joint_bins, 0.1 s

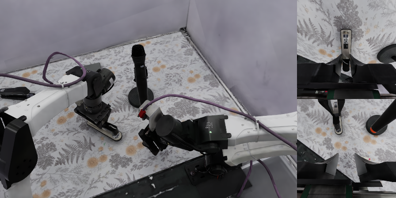R joints 66 42 25 -23 24 20, 150 -114 100, 67 47 -58, 58 -82 0, 55. L joints -46 118 97 -70 -14 -85, 277 34 69, 17 18 -97, 64 -77 -3, 26. Camera -124 -19 729, 55 -19 -82, -34 -94 -1

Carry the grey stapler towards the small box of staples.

128 128 128 128 128 128 156 128 128 126 131 128 127 0
